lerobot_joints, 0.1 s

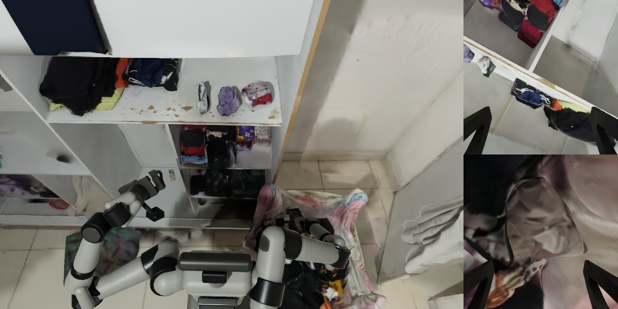R joints -16 64 -53 -82 -21 -6 -24, 346 -346 -524, 26 19 -95, 96 9 28, 83. L joints 40 77 127 -136 32 -35 -91, 279 240 91, 80 -4 -60, -27 86 -43, 89. Camera -137 -41 920, 53 1 -85, 2 -100 0
{"right_j1.pos": -16.2, "right_j2.pos": 64.1, "right_j3.pos": -52.8, "right_j4.pos": -81.8, "right_j5.pos": -21.4, "right_j6.pos": -5.7, "right_j7.pos": -23.5, "right_grip.pos": 92, "left_j1.pos": 40.1, "left_j2.pos": 76.8, "left_j3.pos": 127.2, "left_j4.pos": -135.9, "left_j5.pos": 32.4, "left_j6.pos": -35.0, "left_j7.pos": -91.4, "left_grip.pos": 99}

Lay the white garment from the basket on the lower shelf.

{"right_j1.pos": -13.0, "right_j2.pos": 54.3, "right_j3.pos": -47.8, "right_j4.pos": -71.9, "right_j5.pos": -25.1, "right_j6.pos": -5.8, "right_j7.pos": -23.7, "right_grip.pos": 94, "left_j1.pos": 40.1, "left_j2.pos": 76.8, "left_j3.pos": 127.2, "left_j4.pos": -135.9, "left_j5.pos": 32.4, "left_j6.pos": -35.0, "left_j7.pos": -91.4, "left_grip.pos": 99}
